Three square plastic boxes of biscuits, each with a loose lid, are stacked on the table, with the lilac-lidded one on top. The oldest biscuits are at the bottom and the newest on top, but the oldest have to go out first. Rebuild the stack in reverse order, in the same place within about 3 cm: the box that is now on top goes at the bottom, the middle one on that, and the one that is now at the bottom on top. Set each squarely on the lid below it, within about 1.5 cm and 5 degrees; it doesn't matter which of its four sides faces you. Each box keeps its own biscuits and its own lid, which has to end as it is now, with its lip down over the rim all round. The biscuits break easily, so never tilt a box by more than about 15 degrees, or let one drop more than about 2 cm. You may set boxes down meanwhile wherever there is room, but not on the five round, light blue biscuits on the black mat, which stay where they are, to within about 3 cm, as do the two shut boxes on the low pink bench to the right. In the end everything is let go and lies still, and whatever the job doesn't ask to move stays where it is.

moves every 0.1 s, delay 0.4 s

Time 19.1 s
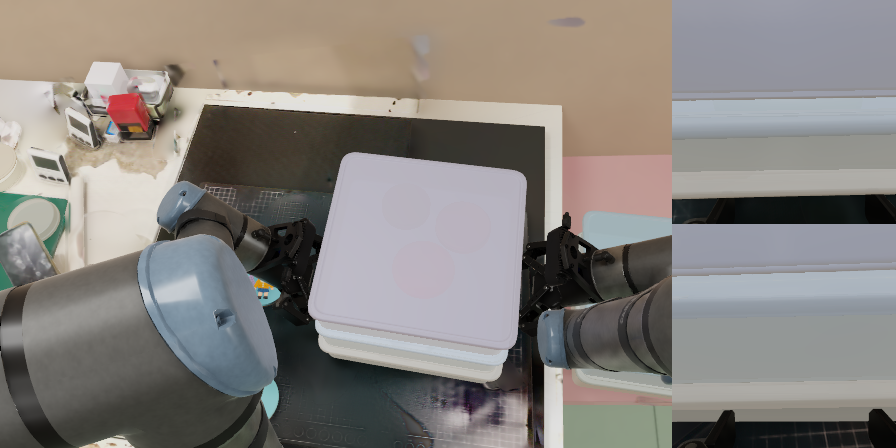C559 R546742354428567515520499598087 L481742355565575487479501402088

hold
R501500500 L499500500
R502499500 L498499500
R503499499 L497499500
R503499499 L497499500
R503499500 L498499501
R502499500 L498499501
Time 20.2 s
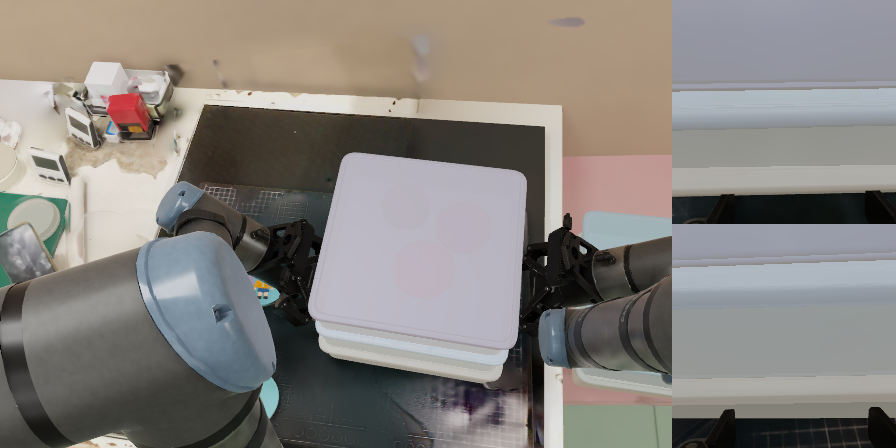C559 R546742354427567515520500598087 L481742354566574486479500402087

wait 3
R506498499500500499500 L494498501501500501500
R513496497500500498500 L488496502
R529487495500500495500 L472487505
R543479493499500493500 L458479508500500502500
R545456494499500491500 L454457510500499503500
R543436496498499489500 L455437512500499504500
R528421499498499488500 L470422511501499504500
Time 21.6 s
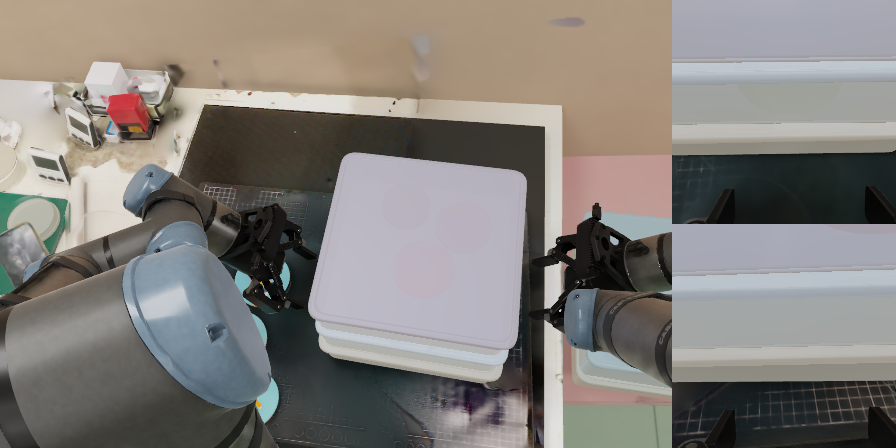C559 R558730352433573514520500598087 L468730358563576487480500402087

R473475504499500494500 L527475498
R480487503499500496500 L520487498
R487494502 L514494499
R493498501 L508497499
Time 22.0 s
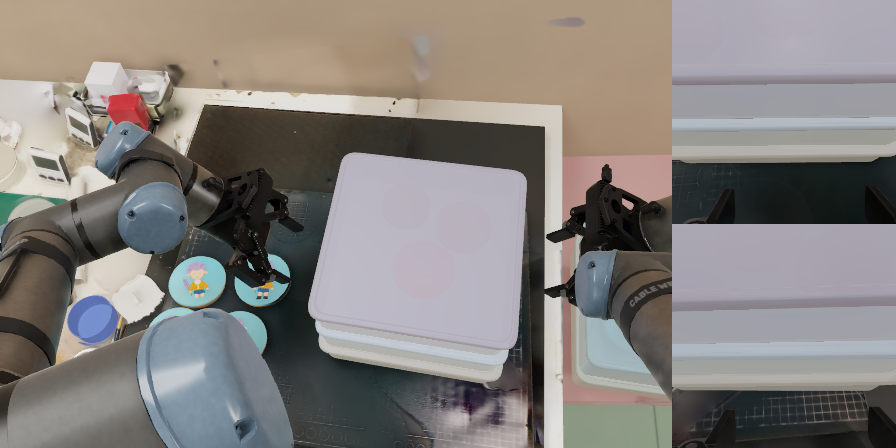C559 R557713353441580512519500598087 L469712360561578489481501402087

R496499501 L504499500
L502500500
hold
hold
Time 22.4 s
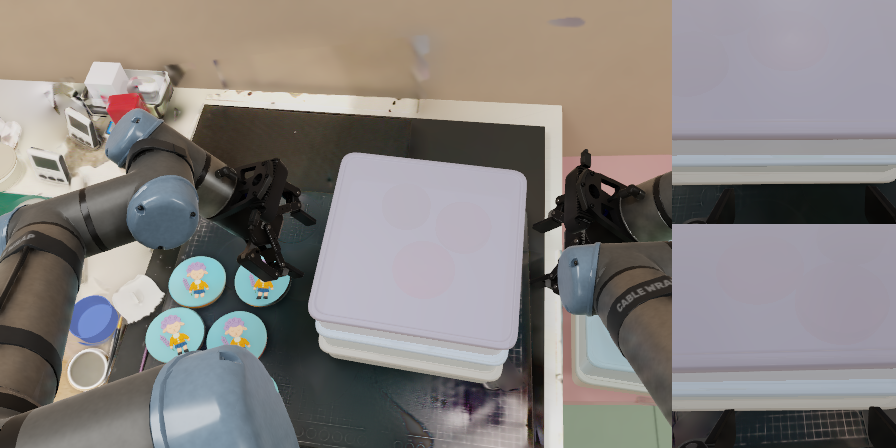C559 R553709354443581511519500598087 L473709359561579488481500402087

hold
hold
hold
R498503500 L504502499
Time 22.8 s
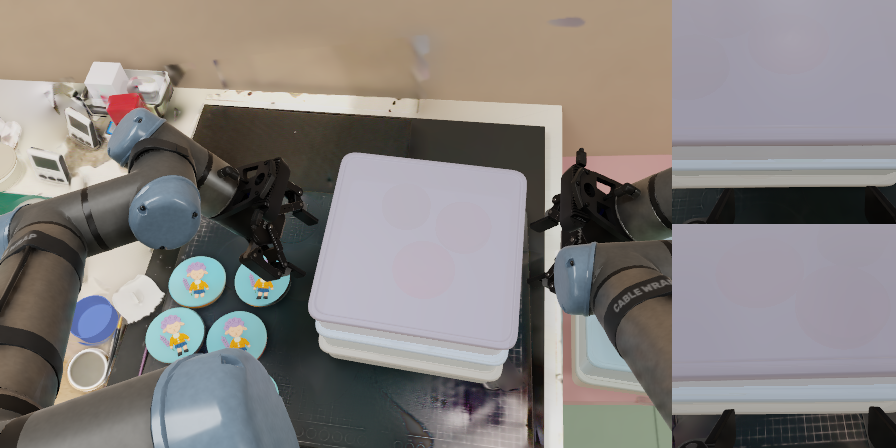C559 R552709354443582511519500598087 L474709359561579489481500402087

R495504500 L507504499
R492506500 L511506499
R490507499 L512507499
R489508499 L513507499
R489507500 L512506499
R489506500 L512504500
R490505500 L511503500
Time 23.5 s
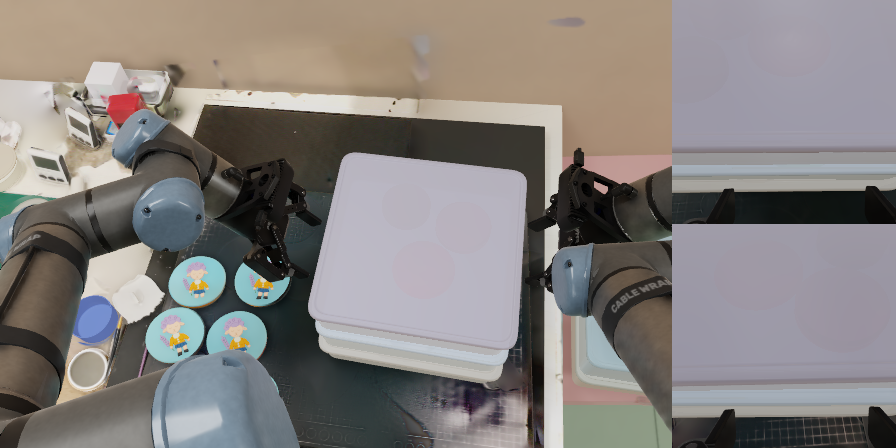C559 R551710355443582511519500598087 L476710359561579489481500402087

R490504499 L511503500
R492504499 L509502500
R494502499 L507501499
R495502499 L505500499
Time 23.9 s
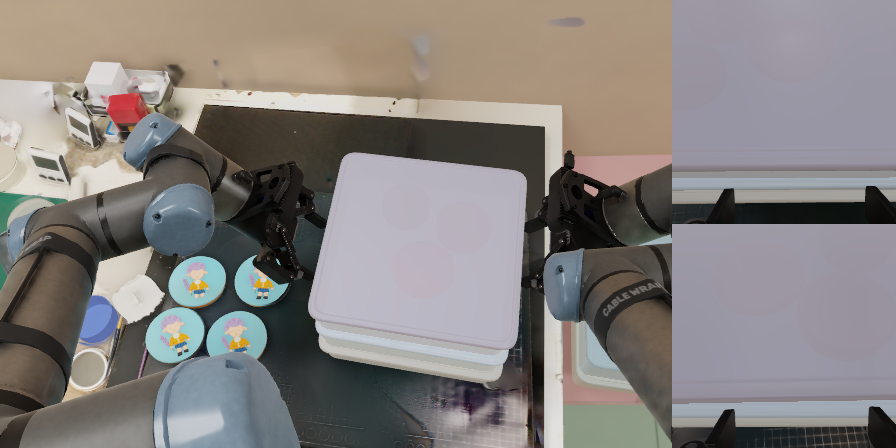C559 R548711355443582511519500598087 L479711359561579489481500402087

R497500499 L503499499
R498500499 L502498500
R498498499 L501497500
R498497499 L501496500
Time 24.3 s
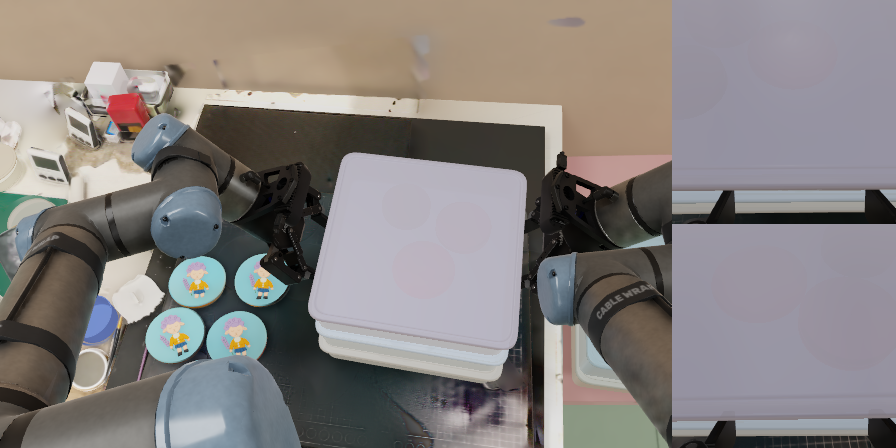C559 R546711355443582511519500598087 L481712359561579489481500402087

R498496499 L501495500
R498496500 L501494500
R498495500 L501494500
R498494500 L502493500
R498493500 L502492500
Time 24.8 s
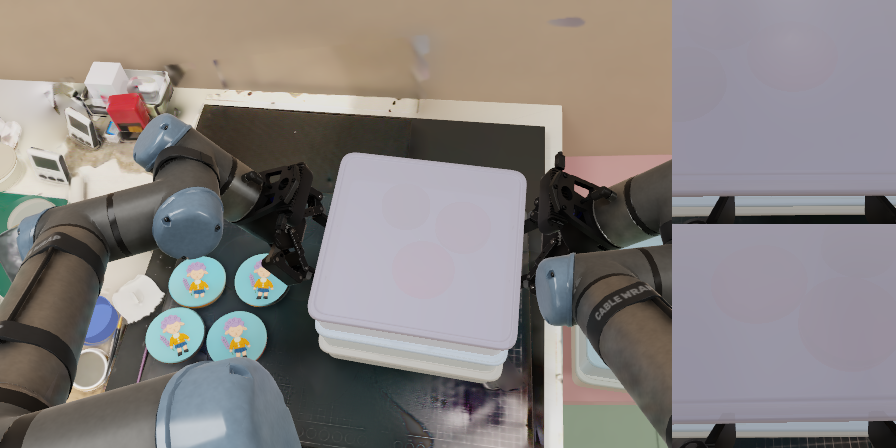C559 R546711355444582511519500598087 L481711358561579488481500402087

R498491500 L502491500
R498492500 L502492500
R497494500 L502494500
R497496500 L502496500
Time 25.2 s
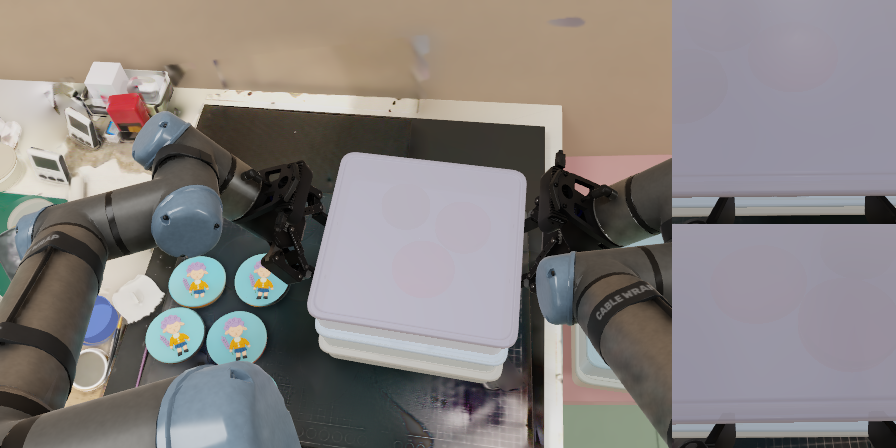C559 R546710355444582511519500598087 L481710358560579488481500402087

R497497499 L502497500
R497498499 L502498500
R497498499 L502498500
R497498500 L502498500
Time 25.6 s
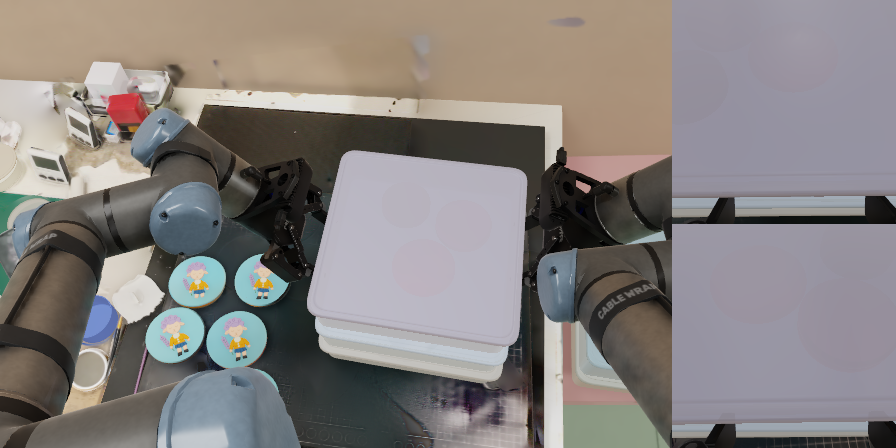C559 R546709355444582511519500598087 L481709359560579488481500402087

R498499500 L502498500
R498499500 L502498500
R498499499 L502498500
R498499500 L502498500
R497499500 L502498500
R496493501 L500493502
R494488503 L498487503
R489487506 L494486507
R485487510 L490487510
R482489512 L487489512
R480492514 L485493513
R479495515500499501500 L484495514
R479497516 L483497515
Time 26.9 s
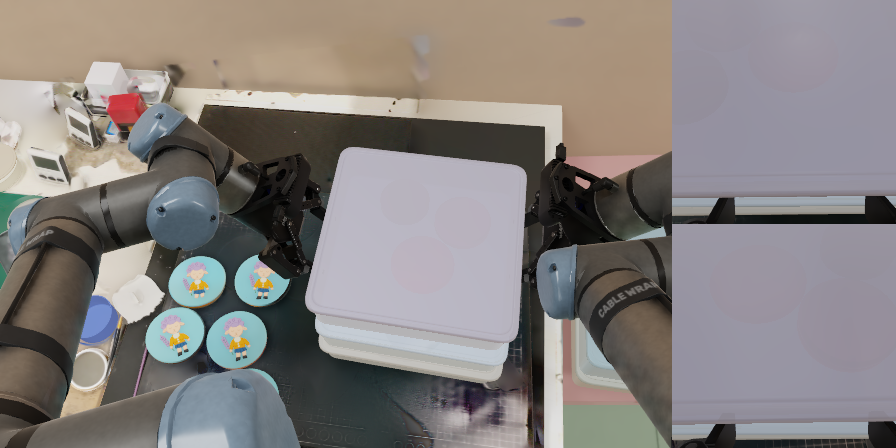C559 R545707356444582511519500598087 L480707360560579488481500402087

R479498516 L483498515
R479499517 L483498515
R479499517 L482499515
R478499517 L482499515
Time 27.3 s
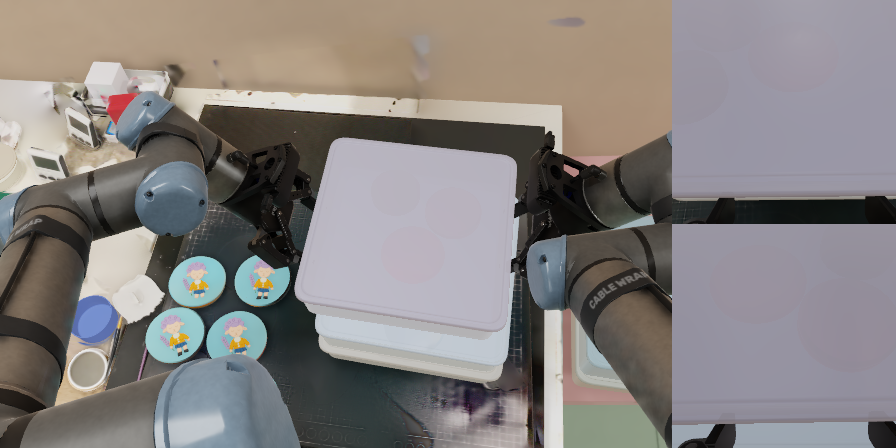C559 R541705359444582511519500598087 L476705363560579489481500402087

R479499516500498501500 L483499514500500500500
R479499516 L483499514
R479499516 L483499514
R479499516 L483499515
